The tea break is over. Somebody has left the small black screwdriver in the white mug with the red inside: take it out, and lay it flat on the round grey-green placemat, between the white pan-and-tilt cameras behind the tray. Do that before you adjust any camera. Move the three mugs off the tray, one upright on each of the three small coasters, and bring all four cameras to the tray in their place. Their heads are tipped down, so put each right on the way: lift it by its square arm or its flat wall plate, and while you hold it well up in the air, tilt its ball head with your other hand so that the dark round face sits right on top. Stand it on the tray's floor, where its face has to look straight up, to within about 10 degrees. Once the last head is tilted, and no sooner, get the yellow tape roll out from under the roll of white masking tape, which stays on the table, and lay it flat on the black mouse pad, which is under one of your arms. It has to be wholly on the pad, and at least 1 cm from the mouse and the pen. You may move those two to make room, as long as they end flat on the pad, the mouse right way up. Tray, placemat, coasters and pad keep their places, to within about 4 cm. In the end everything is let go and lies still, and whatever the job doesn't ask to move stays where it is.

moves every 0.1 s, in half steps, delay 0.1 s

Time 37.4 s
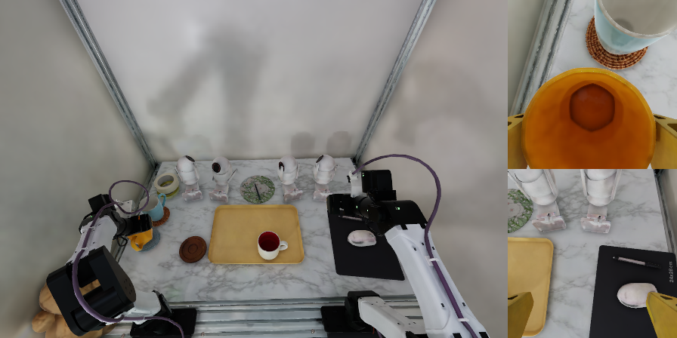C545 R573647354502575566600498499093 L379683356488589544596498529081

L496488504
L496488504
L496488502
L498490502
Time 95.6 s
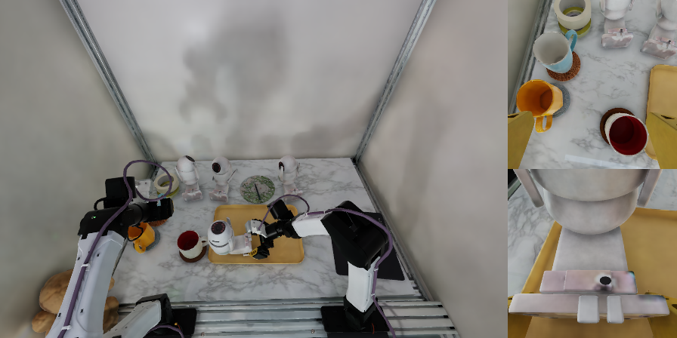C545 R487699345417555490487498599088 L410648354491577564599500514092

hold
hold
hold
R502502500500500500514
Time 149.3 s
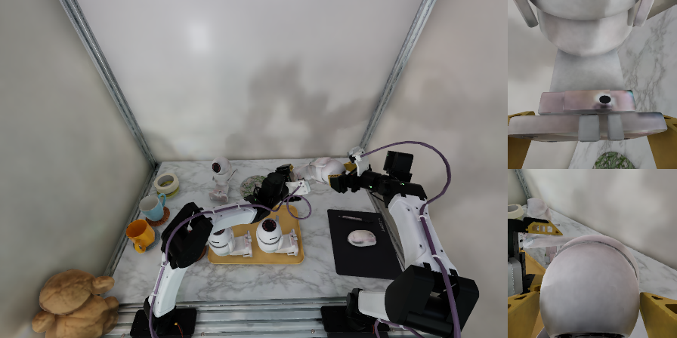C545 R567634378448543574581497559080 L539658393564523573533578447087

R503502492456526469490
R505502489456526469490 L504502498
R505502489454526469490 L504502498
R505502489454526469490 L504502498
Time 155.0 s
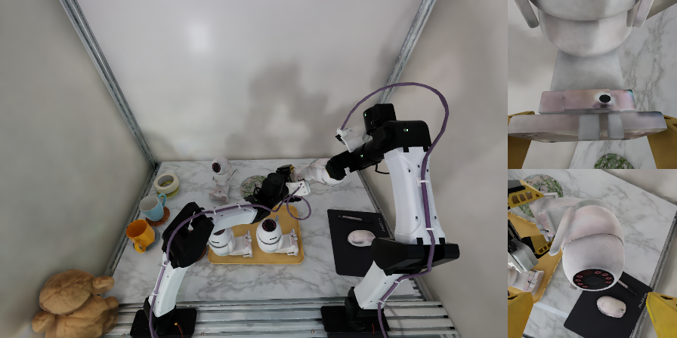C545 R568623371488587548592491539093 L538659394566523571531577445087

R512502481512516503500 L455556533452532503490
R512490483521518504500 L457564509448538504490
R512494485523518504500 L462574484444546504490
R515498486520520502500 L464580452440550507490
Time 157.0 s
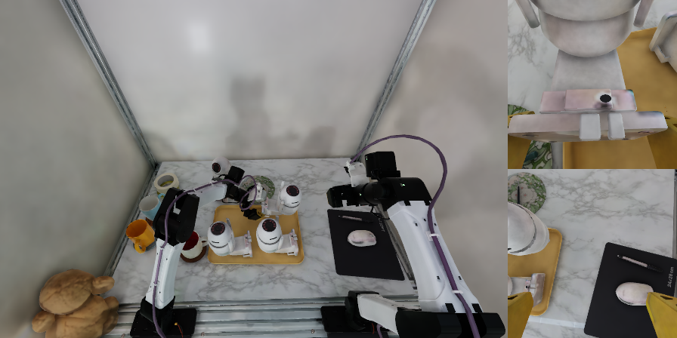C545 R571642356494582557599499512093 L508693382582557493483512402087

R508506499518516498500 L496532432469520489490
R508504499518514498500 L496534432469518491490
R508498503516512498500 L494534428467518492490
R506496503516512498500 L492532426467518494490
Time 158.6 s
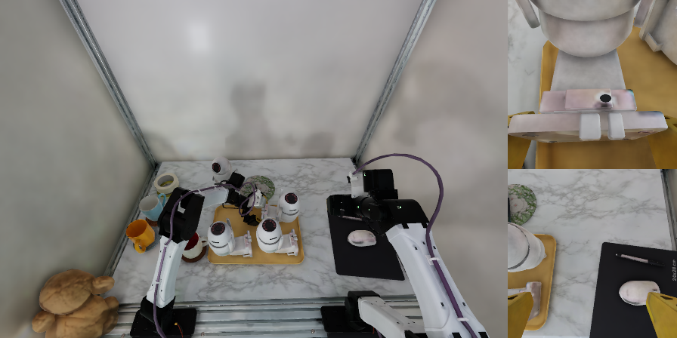C545 R572647353500577564600500501093 L508700378583553486477509403087

L494496464478504500490
L495500474484502502490
L496498482488502501490
L497500488492500503490
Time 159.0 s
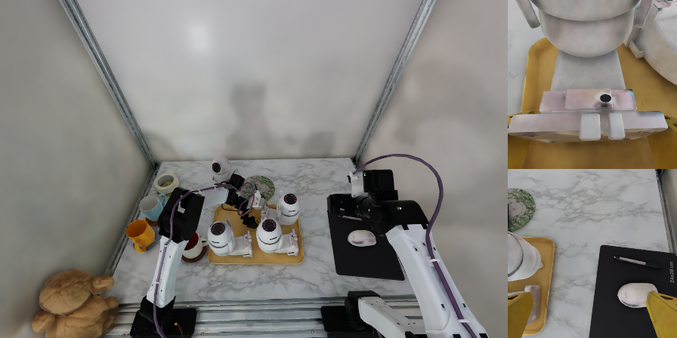C545 R573646354501576565600499500093 L508700375584551480475502403087

L499500494
hold
hold
hold
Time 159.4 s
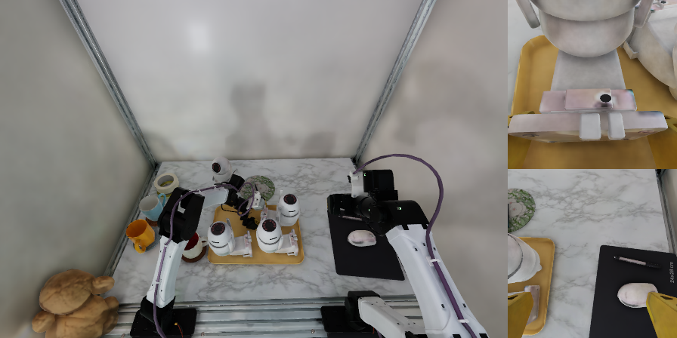C545 R573646354501576566600499500093 L507700373583551478475499403087

L500498504
L500498504
L500498504
L500498504
L500498504
L500498504
L500498504
L500498504502500500514
L500498504502500500506
L500498504502500500505
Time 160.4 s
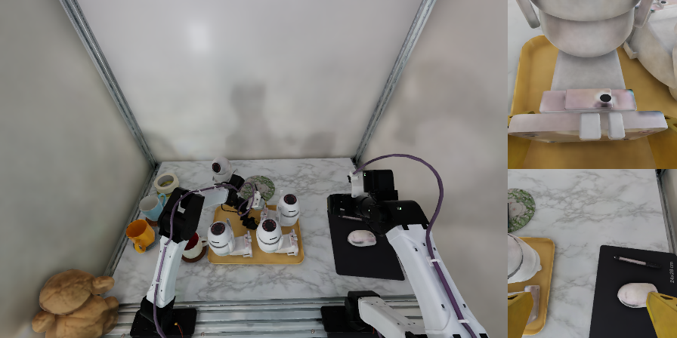C545 R573646354501576566600499500093 L507700373583550477475498403089

L499502506
L497504506505498506500
L497506506505498506500
L485490506505498506500
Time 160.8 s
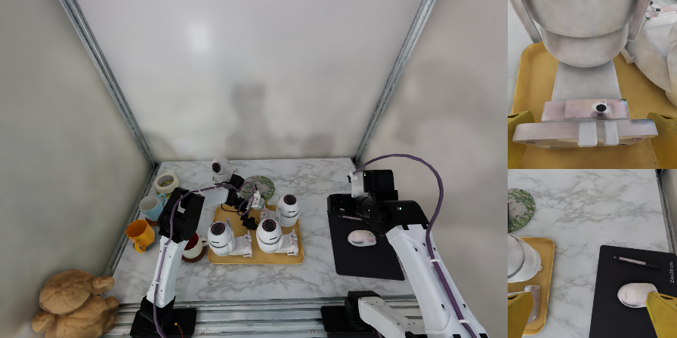C545 R573646354501576566600499500093 L508699373584549477474498403092

L474476505505498506500
L458450505505498506500
L442426504504498504500
L438410523503488510500
L442408539500478516500
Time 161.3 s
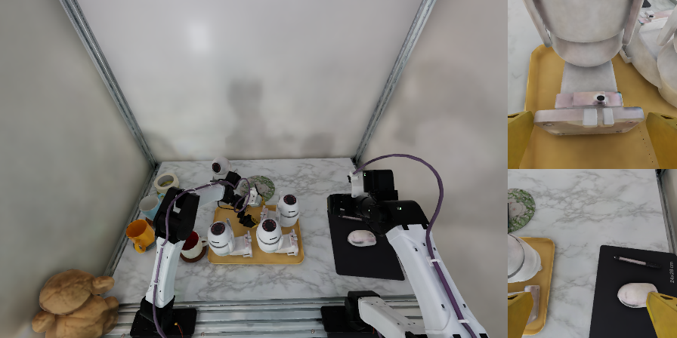C545 R573646354501576566600499500093 L504695374584549478475499403092

L445428548494468521500
L445448550487458526500
L435468545483450526500
L427474546483446526500
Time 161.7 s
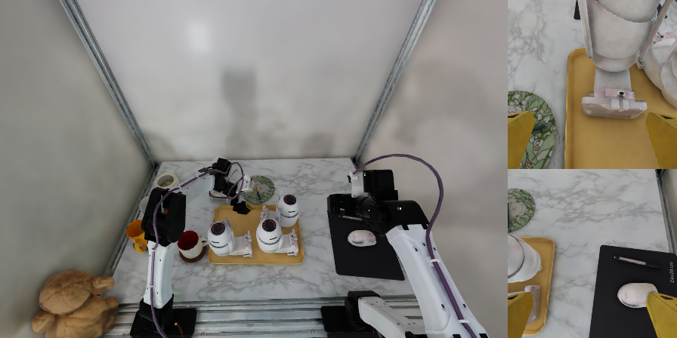C545 R573646354501576566600499500093 L498681382584553490487502401092

L418476543487442524500
L413484536486440522500
L411496530488440519500
L413504530492440517500
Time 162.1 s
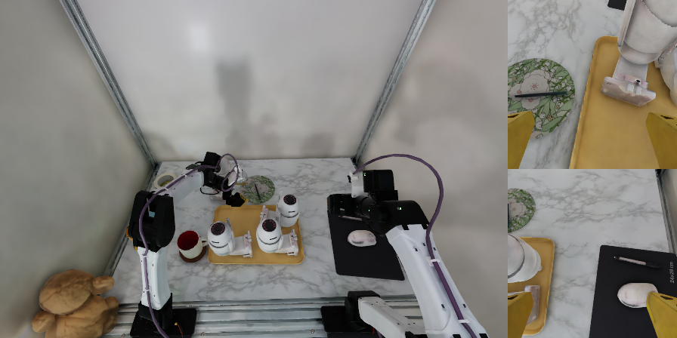C545 R573646354501576566600499500093 L486675389578561509516494401092

L413510528494438515500
L413512528497438512500
L415512528501438512500
L415510530503438510500
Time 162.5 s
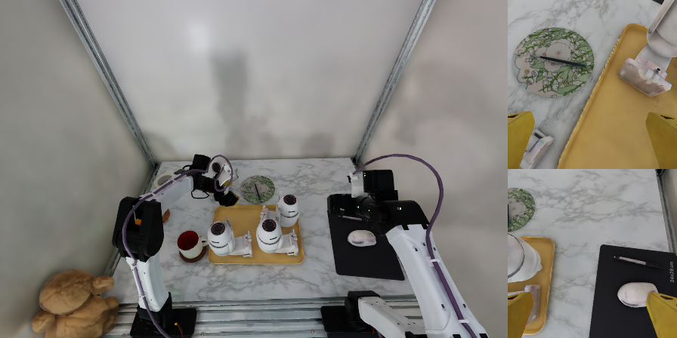C545 R573646354501576565600499500093 L476676391571566523539491408092

L419514527505436509500
L419518527507436507500
L422524525509434507500
L422526527509434507500
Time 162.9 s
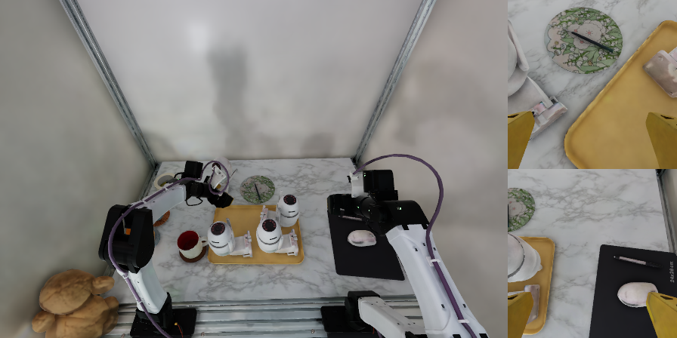C545 R573646354501576565600499500093 L465679392558570542564492424092

L429530528511434507500
L433530530513434505500
L447516526515448504500
L456512525515452504500
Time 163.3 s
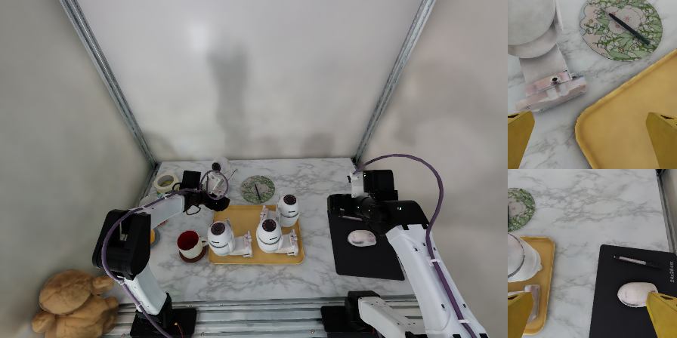C545 R573646354501576565600499500093 L456686392543572554582493444092

L463508526517454504500
L468510522517456504500
L475514515515460504500
L477512515515464504500
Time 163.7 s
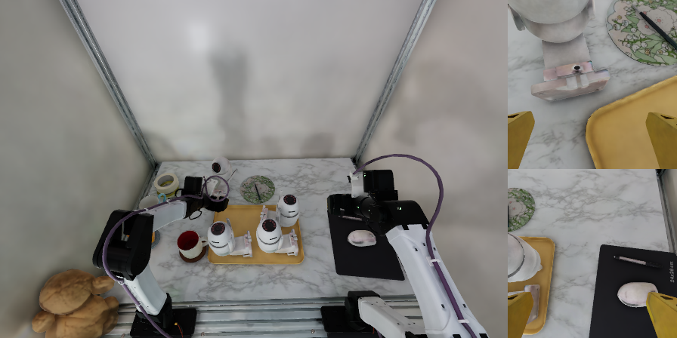C545 R573646354501576565600499500093 L453690394533571562590495458092

L478512517513468505500
L477514515511470505500
L479520512509470505500
L479530508507472505500
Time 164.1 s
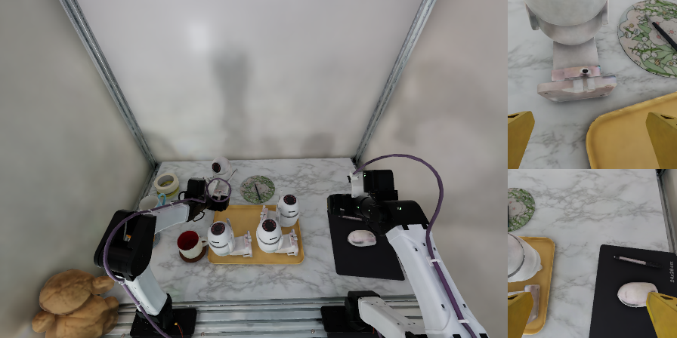C545 R573646354501576565600499500093 L453690395526568569595496469092

L480532504505476506500
L480532502503482506500
L480530500503486506500
L482530500501488506500
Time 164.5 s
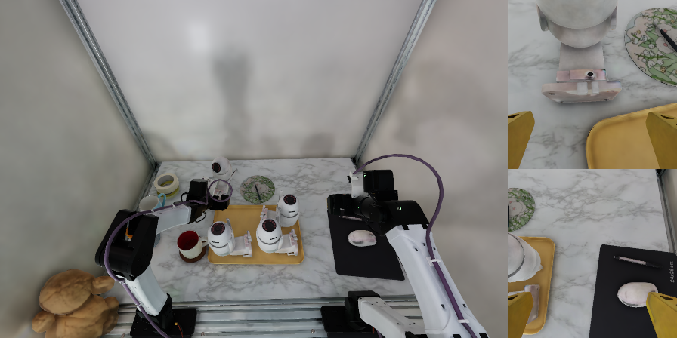C545 R573646354501576565600499500093 L452690396521566572597496475092

L482530500501490508500
L484530500501490508500
L486526498499492506500
L490516499500494504500
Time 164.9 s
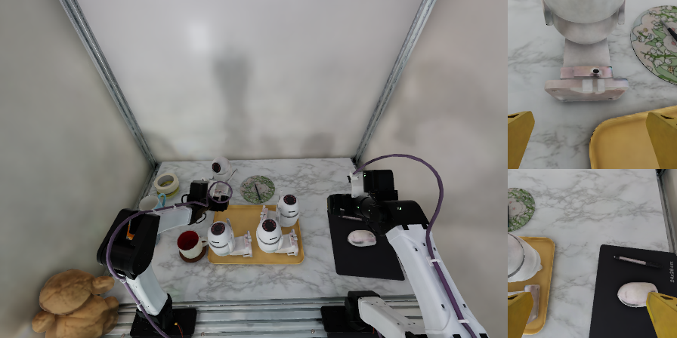C545 R573646354501576565600499500093 L451692396519566572597497477092

L496502502
L498498504
hold
hold
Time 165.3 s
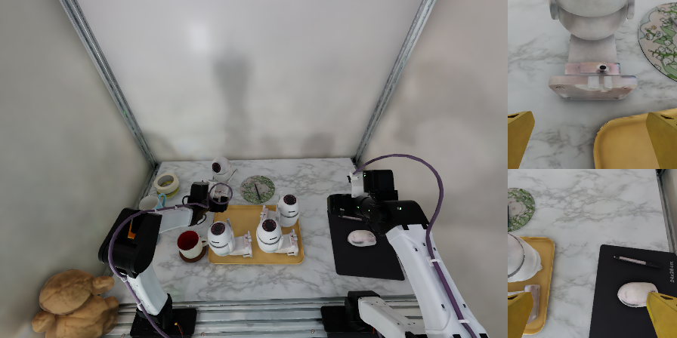C545 R573646354501576565600499500093 L450693396516566573598499480092

L502502498
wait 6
L505514511
L509526523
L512532535
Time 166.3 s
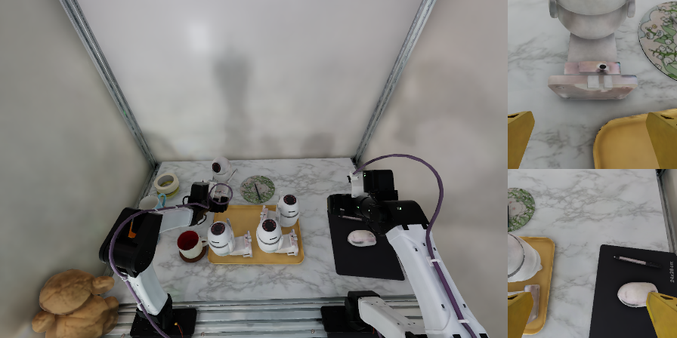C545 R573646354501576565600499500093 L450696396515567572598499480092

L513516547
L513486549511500495500
L514474551513500494500
L511480545512500497500
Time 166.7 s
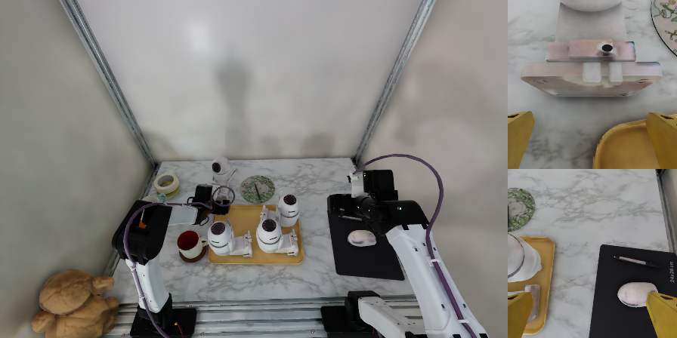C545 R573646354501576565600499500093 L451703398515571569598499480092

L511490543510498497500
L508490539510498497500
L508488537510498497500
L508486537510500499500
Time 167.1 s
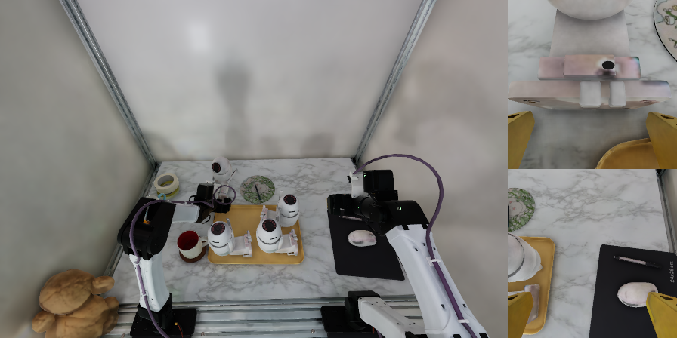C545 R573646354501576565600499500093 L452705401515570570598499480092

L508488537510500499500
L506488534508500499500
L505486528508500499500
L502484522506500501500
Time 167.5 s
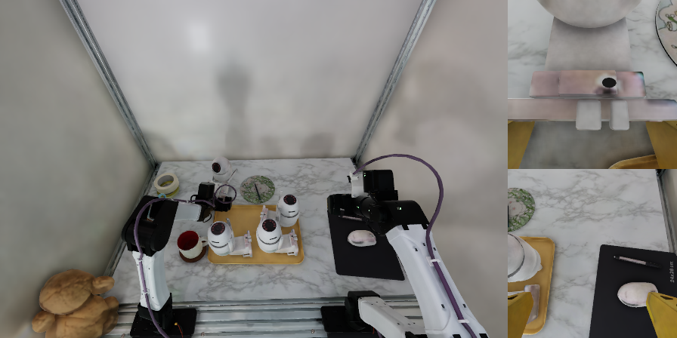C545 R573646354501576565600499500093 L452706404515569571598499481092

L502484520506500501500
L502484520506500501500
L502484520506500501500
L502484516506500501500
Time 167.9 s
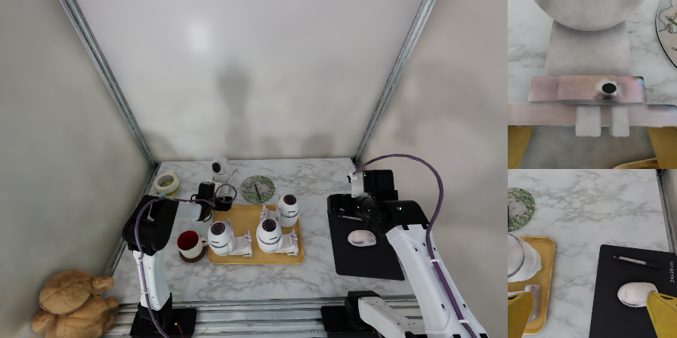C545 R573646354501576565600499500093 L452705405515569571598499481092

L501488510
L501494506
L500496504
L500496504
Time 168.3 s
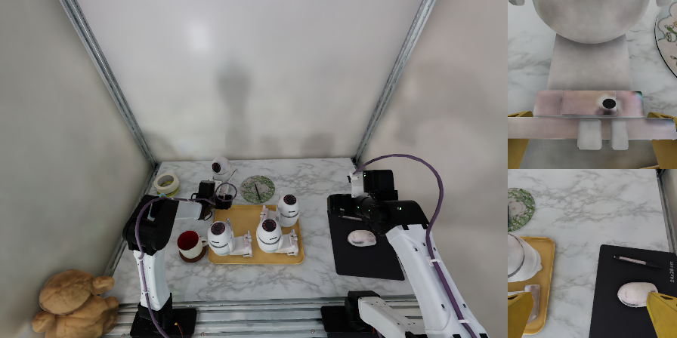C545 R573646354501576565600499500093 L453704406515568572598499481092

hold
hold
hold
L500498502500500498460
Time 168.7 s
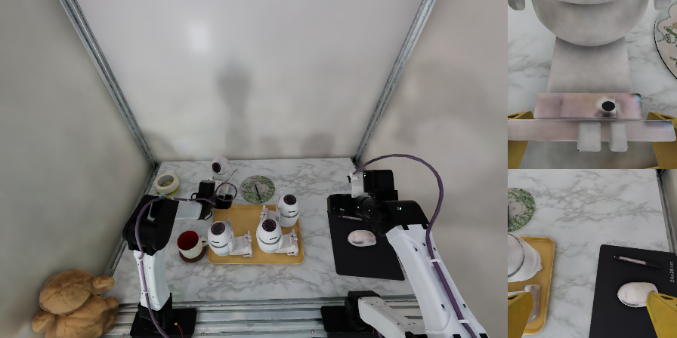C545 R573646354501576565600499500093 L453704406515567573598500481092

L500500500500500498460
L500500500500500498460
L500500500500500498460
L500500500500500498460
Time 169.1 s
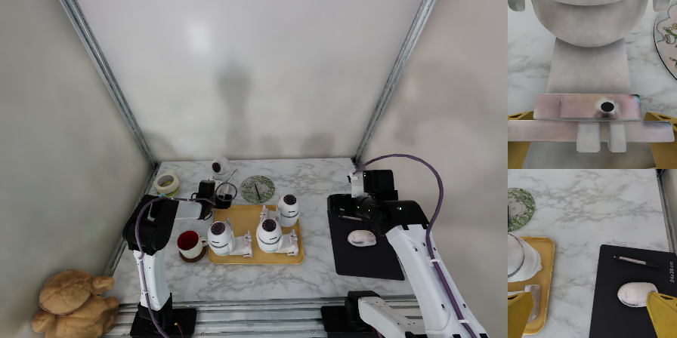C545 R573646354501576565600499500093 L453704406515567573598500481088

R489494511499492494500 L500476500
R478486523499484488500 L500454500
R473480529498478482500 L500426500
R475474533498476480500 L500398498
R485474526500482480500 L500386498
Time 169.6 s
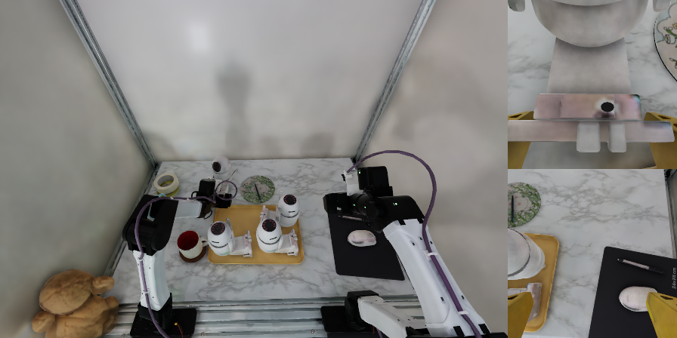C545 R569646356498577564600496508093 L453703406514569571598500481088

R489476523500482480500 L514366500512508501490
R487480524500480478500 L531346511523518504490
R492484519498486484500 L532352521528518501490
R492484517498486484500 L539344524532522500490
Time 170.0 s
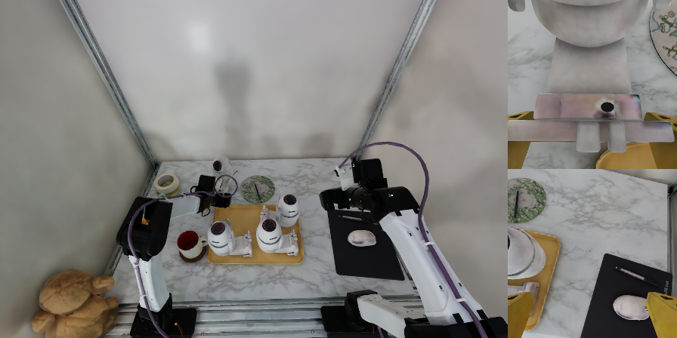C545 R566643359498577564598488517093 L453698403513575564597503477088

R495488513499492488500 L529362525532514496490
R490482517498486484500 L545358521532522500490
R485480524498482482500 L565350521534528502490
R488482521498486484500 L561356521534526500490
